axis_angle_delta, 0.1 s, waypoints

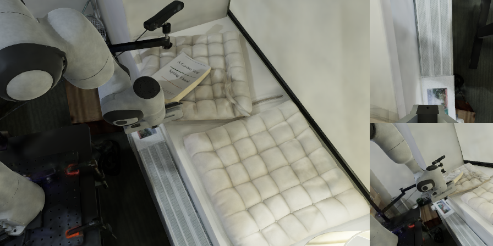R 442 179 18, 2 18 -98, -99 -10 -4, 0. Camera 419 -383 938, 12 51 -85, 97 -23 0

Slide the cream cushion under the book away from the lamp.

position: -2.3 2.3 0.9; rotation: 0.31 0.38 0.87 3.8
